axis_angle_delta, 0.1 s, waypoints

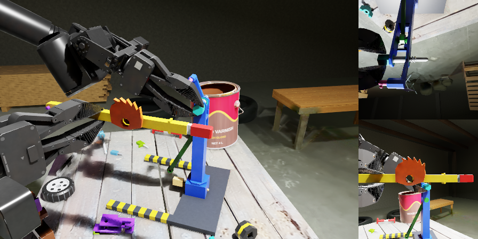R 360 -160 286, 69 72 0, 0 0 -100, 16. L 549 -85 258, 80 -32 -50, 45 -23 86, 20. Camera 424 -588 467, 16 90 -41, 99 -17 0

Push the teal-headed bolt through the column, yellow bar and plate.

right position: 0.1 -0.1 0.0; rotation: -0.71 -0.66 0.27 0.2; gripper: 0.0
left position: -0.3 -0.5 0.0; rotation: 0.36 -0.15 -0.92 0.6; gripper: 0.0
